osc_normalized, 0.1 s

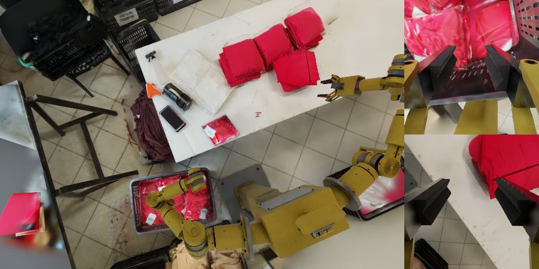R 447 -422 250, 34 8 -94, 80 -54 25, 58. L 223 381 -164, -23 9 -97, 81 -53 -24, 36. Camera 281 304 1378, 16 -6 -99, -38 -93 -1

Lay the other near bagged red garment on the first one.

[0.000, 0.000, 0.000, 0.000, 0.000, 0.000, -0.31, -0.044, 0.038, -0.130, 0.014, -0.025, 0.032, 0.16]
